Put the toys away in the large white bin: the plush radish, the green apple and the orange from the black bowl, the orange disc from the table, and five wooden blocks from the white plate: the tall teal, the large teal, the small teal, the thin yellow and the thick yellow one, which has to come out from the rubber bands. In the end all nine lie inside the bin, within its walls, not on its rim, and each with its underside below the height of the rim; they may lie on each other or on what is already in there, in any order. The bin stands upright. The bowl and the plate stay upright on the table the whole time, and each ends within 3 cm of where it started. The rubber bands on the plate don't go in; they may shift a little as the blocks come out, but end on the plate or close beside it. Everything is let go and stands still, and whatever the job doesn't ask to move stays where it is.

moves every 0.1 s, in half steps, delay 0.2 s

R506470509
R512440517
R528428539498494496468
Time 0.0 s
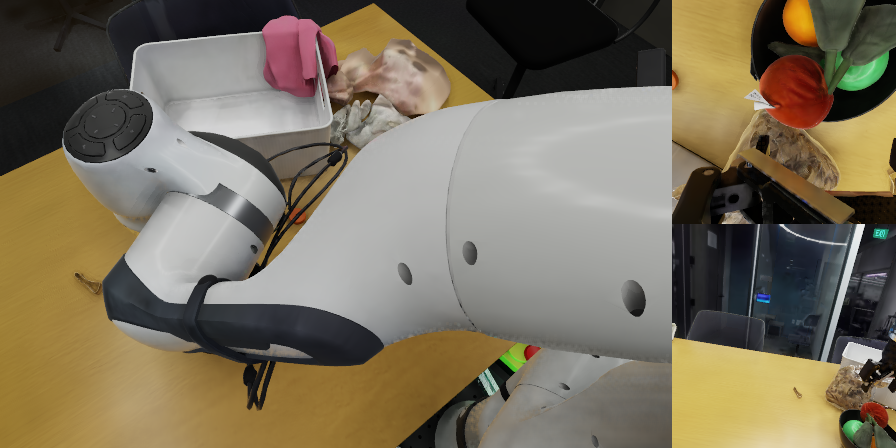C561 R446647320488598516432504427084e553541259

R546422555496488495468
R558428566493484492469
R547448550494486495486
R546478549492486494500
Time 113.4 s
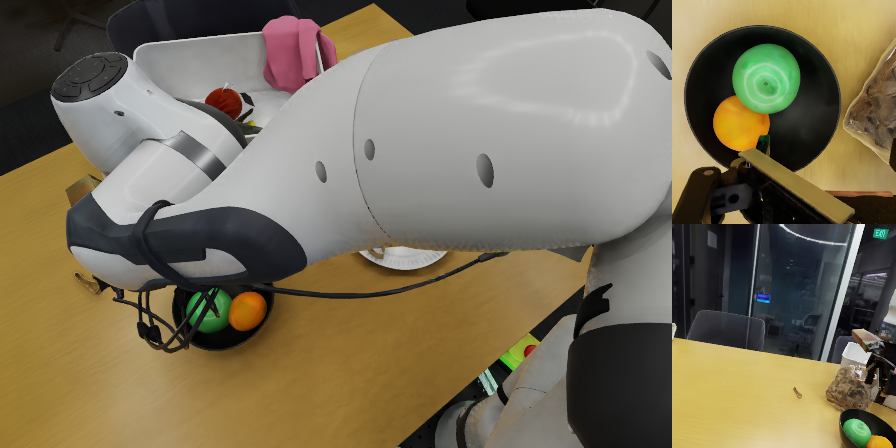C561 R444653322499600500451500587084e543543269

R494518448502510501500
R492520464502510501500
R491520478500508503500
R488522486500508503500
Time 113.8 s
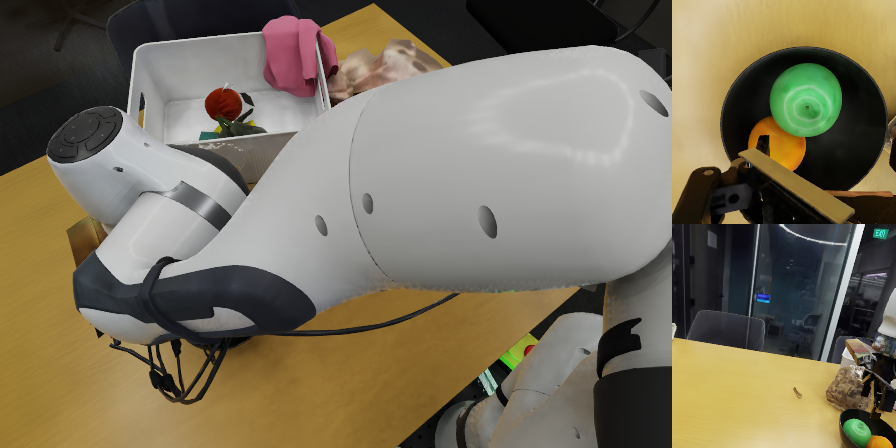C561 R445659311501600500453501588084e544542267

R487522490502508504500
R484518491500508503500
R482516491502508501500
R479516492502506501500
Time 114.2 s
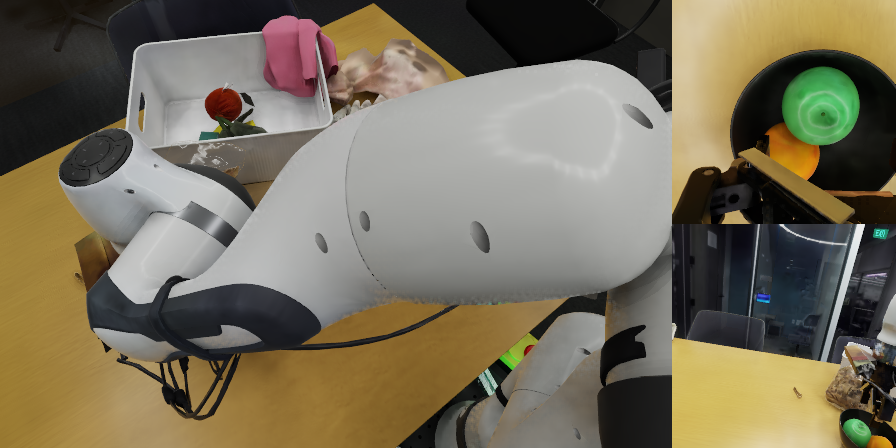C561 R446663309501600500454501589084e544542267

R476516492502506501500
R475518494502506501500
R475516496502506501500
R474512501502506501500
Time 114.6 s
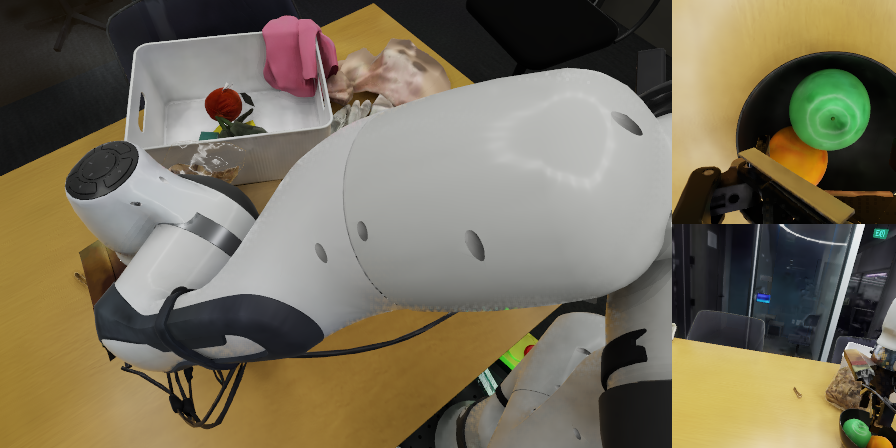C561 R447665307501600500454501589084e544542267

R475508504502506501500
R476504505502506501500
R476504505502506501500
R476502505502506501500
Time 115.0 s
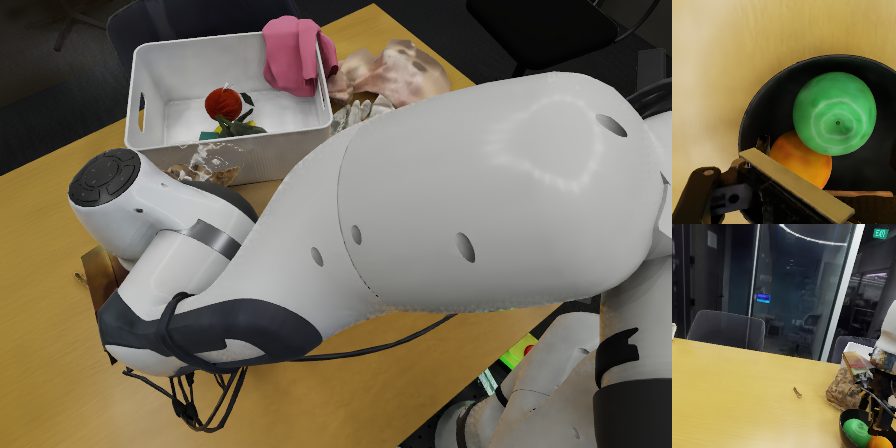C561 R447666306501600499454501589084e543542267

R478502503
R481502506
R485500506
R491500508
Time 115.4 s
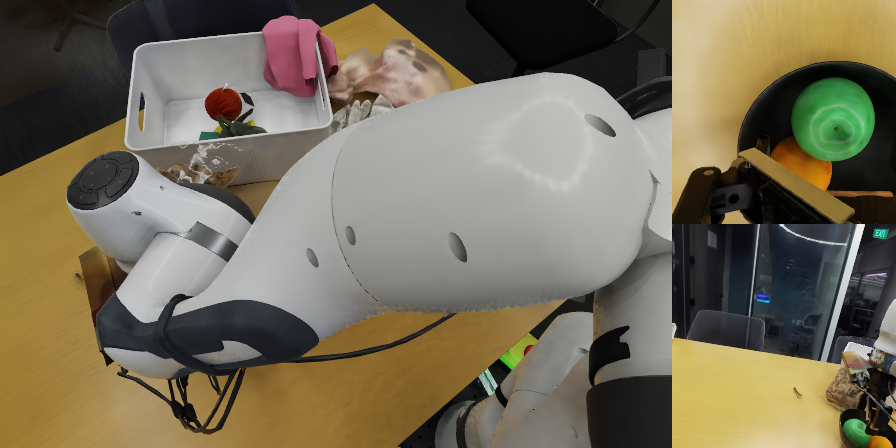C561 R445667306500600500456500590084e543543267

R498498509
R504498505
R506498502
R506498502
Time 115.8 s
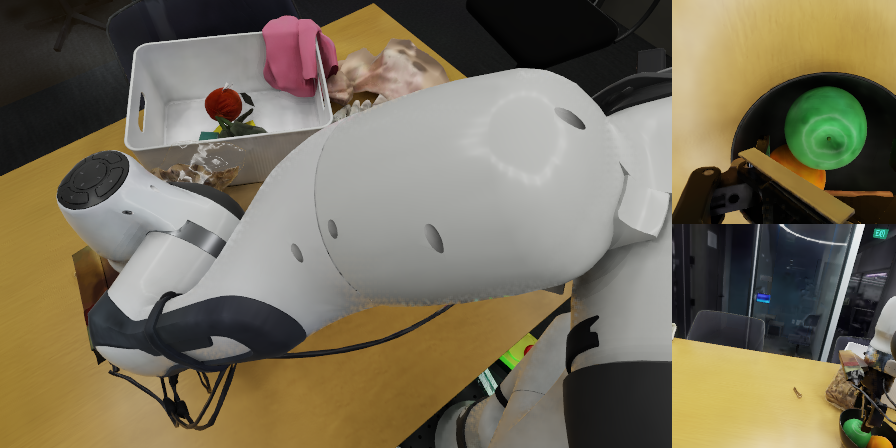C561 R443667306500600500456500590084e541543268

R507498500
R506498499
R506498499
R507498498
R505498496
R505498496
R504496498
R504496498
R503496500
R503496500
